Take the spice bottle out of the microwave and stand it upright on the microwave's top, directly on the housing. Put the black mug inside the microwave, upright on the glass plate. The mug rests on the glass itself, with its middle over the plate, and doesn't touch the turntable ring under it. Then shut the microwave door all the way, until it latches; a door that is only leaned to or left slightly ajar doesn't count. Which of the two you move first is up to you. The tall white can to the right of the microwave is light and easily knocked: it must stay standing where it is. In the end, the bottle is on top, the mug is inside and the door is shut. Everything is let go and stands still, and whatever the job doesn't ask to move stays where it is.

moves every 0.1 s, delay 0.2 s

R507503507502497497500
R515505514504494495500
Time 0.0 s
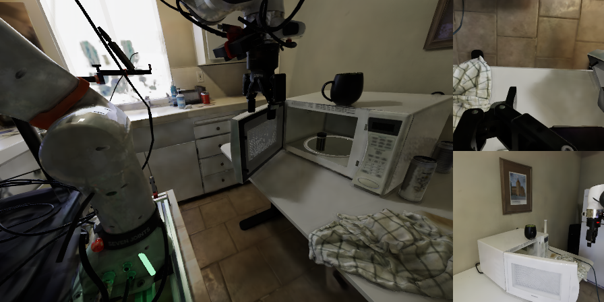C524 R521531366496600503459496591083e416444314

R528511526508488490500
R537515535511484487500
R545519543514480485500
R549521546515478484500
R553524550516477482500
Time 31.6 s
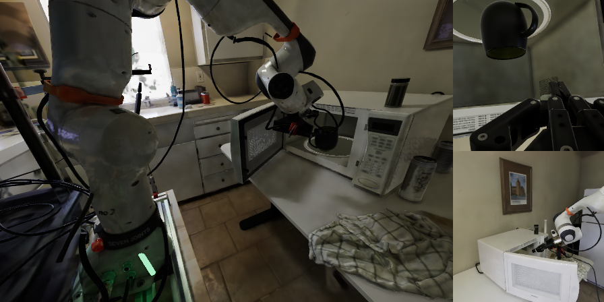C524 R581549438550548572421492561000e467451357

R453452504488491503500
R447463503489492504500
R442469502489493504500
R431477501490494505500
R422483500491494505500
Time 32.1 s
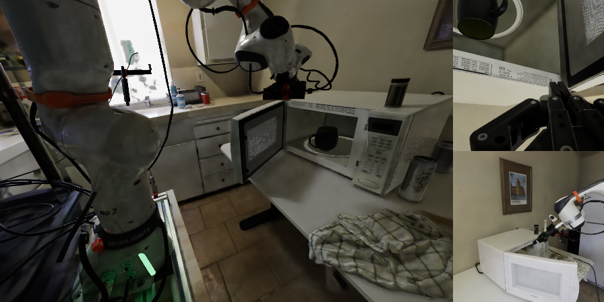C524 R565529443538562568412501548000e456444343

R414490499491495505500
R412493497491495505500
R413496495491496505500
R414497495491496505500
R423508493492496505500
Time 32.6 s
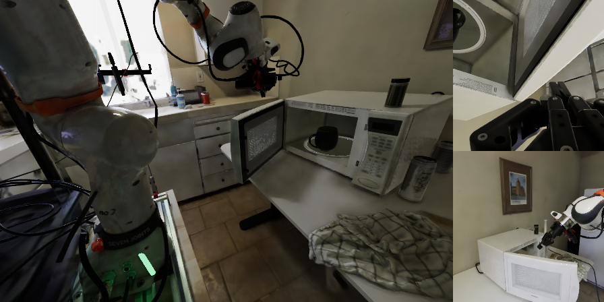C524 R536526448527574562408502538000e446440331

R432519492492497505500
R455534489494499504500
R476545489495500503500
R494542490
R503537495
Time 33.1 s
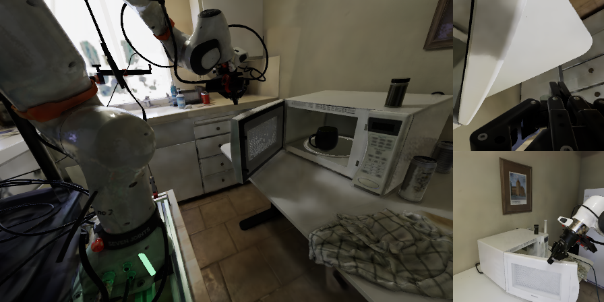C524 R508534448518581555405500531000e437440325

R505522500
R506509503
R506499504
R505494504503501499500
R505492504503501499500
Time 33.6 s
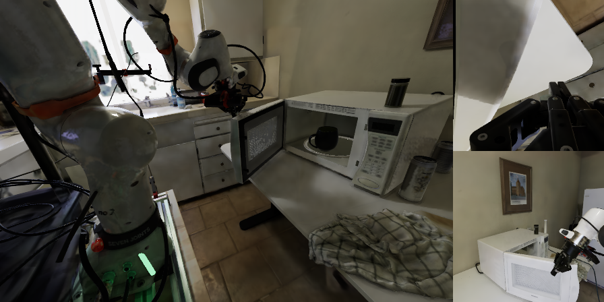C524 R506547445518584552405500532000e440440329

R505493504
R504495503
R503496502
R502497502
R501497502
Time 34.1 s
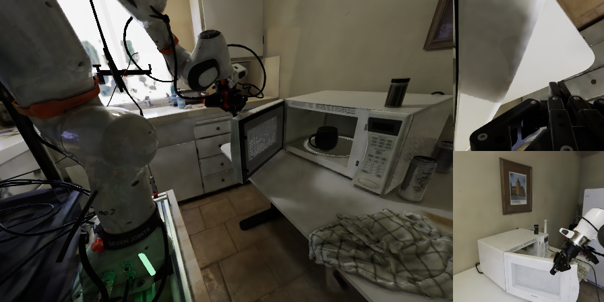C524 R507546446519582554406500533000e441440329

R500498501
hold
hold
hold
R507502491
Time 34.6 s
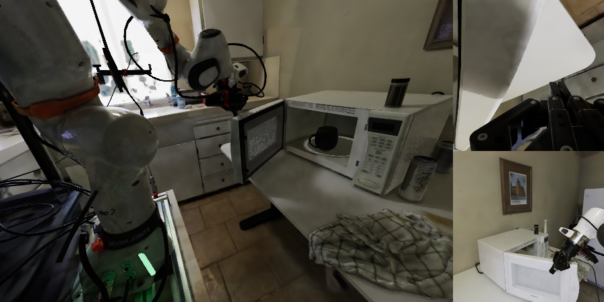C524 R508545446519582554406500533000e441440329

R515502482500501500500
R528504468500503500500
R537505456500505500500
R542504448501506500500
R543503445501506500500
R545502444501507499500
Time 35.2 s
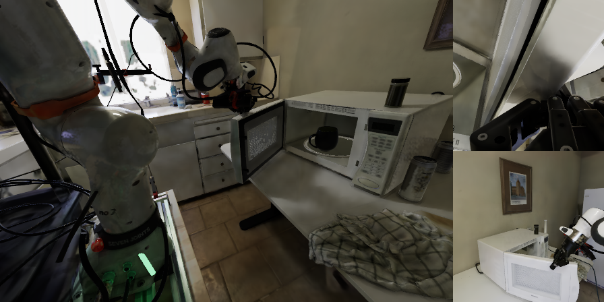C524 R517546439522582554407501537000e442440327

R544501446502508499500
R546501451502509500500
R548500455502509500500
R553500461502509499500
R559498467502509499500
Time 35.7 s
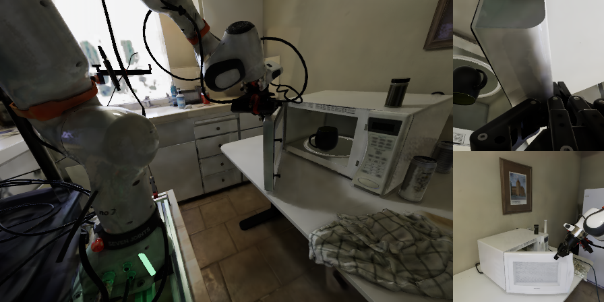C524 R537547419529580552412501547000e445440323

R564499474501509499500
R568501479501509500500
R572503485500509500500
R575505490500509500500
R577505495499509499500
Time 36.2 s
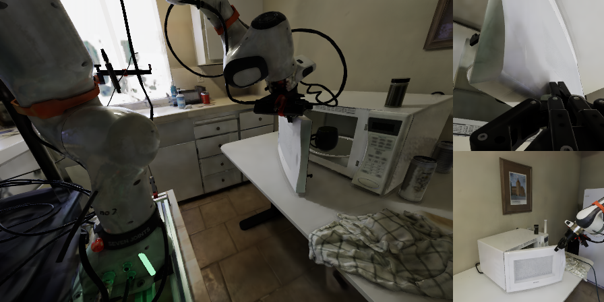C524 R559545405537578551419500559000e450441325

R579506499499509499500
R579506503499508499500
R580507504499508499500
R571508505499506500500
R562509506499505500500
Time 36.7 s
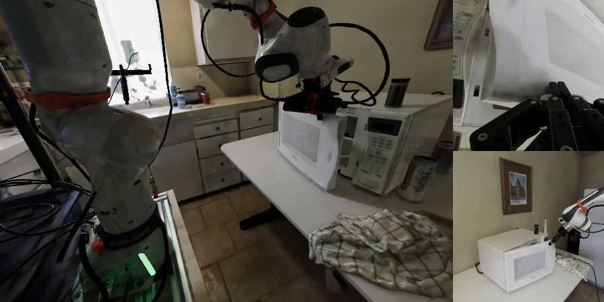C524 R584545403544576548427499568000e460444340

R547508507499503501500
R535507508
R527506508
R500500500500500500500
R500500500
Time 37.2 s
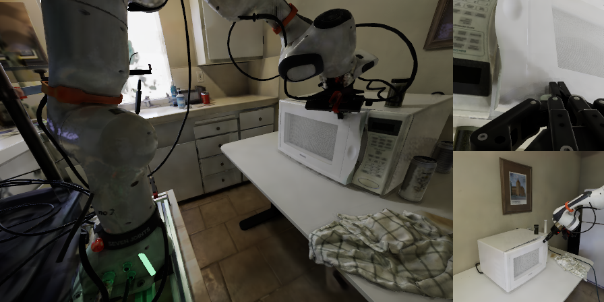C524 R601546405546576545429502570000e469450352

hold
hold
R502500500
R504500501
R507500502
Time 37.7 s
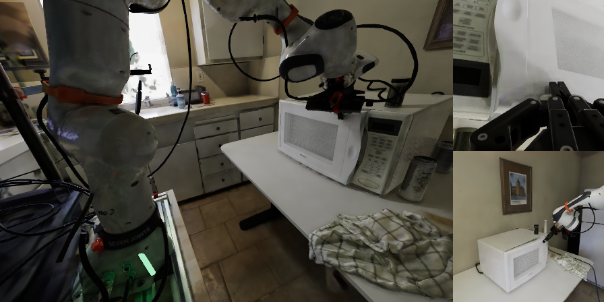C524 R601546405546576545429501570000e470451353

R509500503
R512501504
R515501505500501500500
R517501506
R519501506
R520501507
R521501507501502501500
R522501508
R523502508501503501500
R523502508501503501500
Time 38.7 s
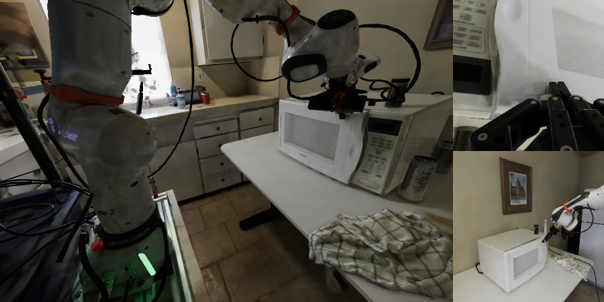C524 R603546405546577545429502570000e471452354

R523502508501503501500
R520502506
R517502505
R515501504
R515501504
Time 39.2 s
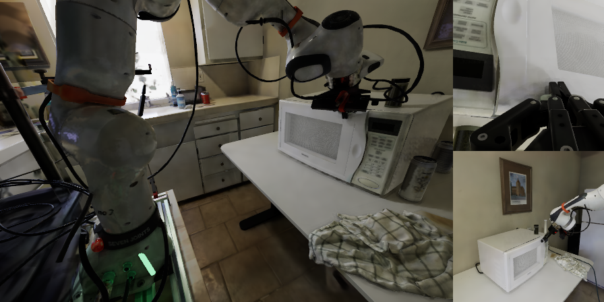C524 R606547407546577545429501570000e473453356

R515501504
R515501504
R515501504
R515501504
R515501504
R515501504
R515501504
R515501504
R515501504
R506499500501502501540
R498497496501502501540
R483491488500503501540
R469483480500503500540
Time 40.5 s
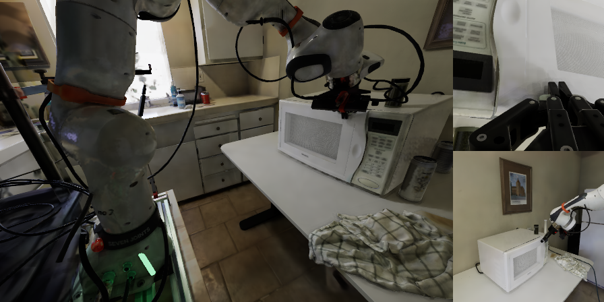C524 R606547407545577545429501570006e472453355

R456476475500502500540
R445473473501501502540
R447475476502501502540
R452479480502500503540
R464488486502500503532
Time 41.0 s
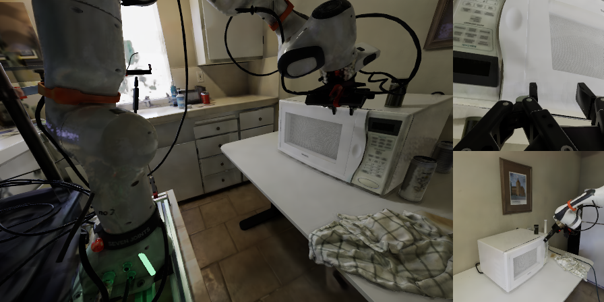C524 R599541401548576543430503572047e467448348

R475495491501501502524
R484500494501501502516
R490503496500501502508
R492504497
R494503497
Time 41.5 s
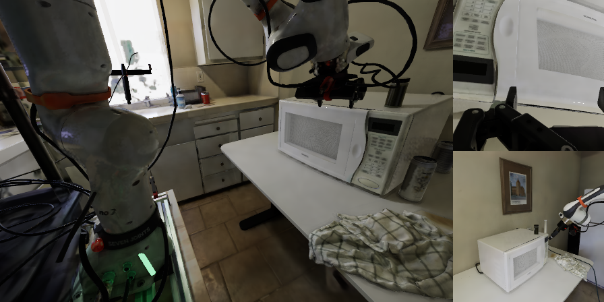C524 R590536397547576545430501571083e460443336

R495501498
R496499498
R498498499
hold
hold
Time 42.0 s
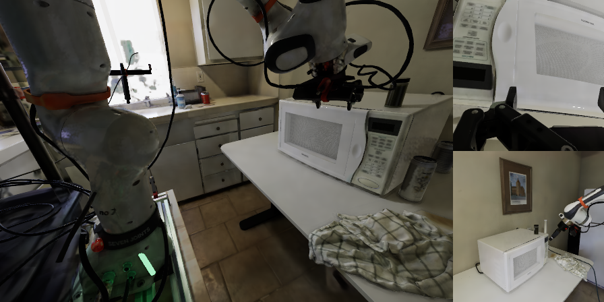C524 R588537397546577545430500572083e459443336

hold
hold
hold
hold
hold
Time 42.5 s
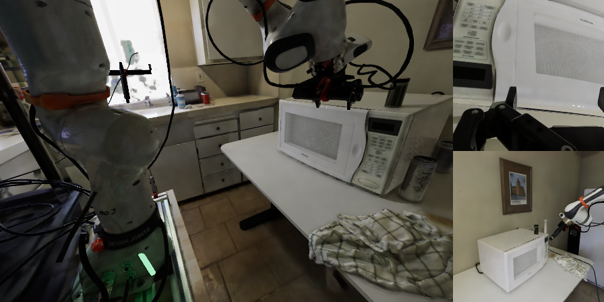C524 R588536397546577545430500572083e459443335

hold
hold
hold
hold
hold
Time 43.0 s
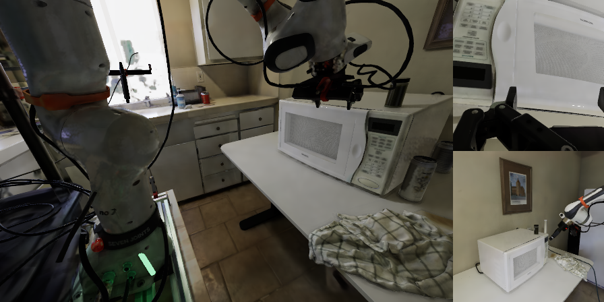C524 R588536397546577545430500572083e459443335

hold
hold
hold
hold
hold
